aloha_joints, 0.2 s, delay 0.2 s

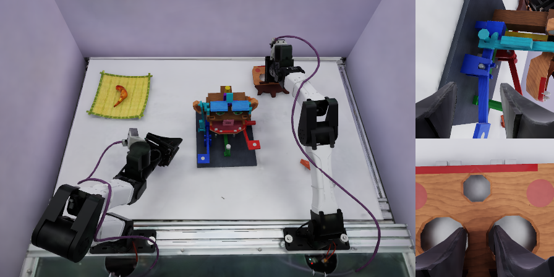R joints 7 149 128 -17 5 2, 660 -237 24, 77 1 -64, 3 -100 2, 24. L joints -21 72 12 38 2 -78, 301 145 88, 85 -37 -37, 27 -31 91, 39. Camera -164 54 954, 49 -2 -87, -2 -100 1
[-0.366, 1.250, 0.214, 0.668, 0.040, -1.366, 0.48, 0.118, 2.603, 2.225, -0.300, 0.089, 0.037, 0.29]

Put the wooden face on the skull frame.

[-0.419, 1.318, 0.603, 0.159, 0.305, -0.693, 0.35, 0.158, 2.485, 2.223, -0.436, 0.075, -0.308, 0.00]
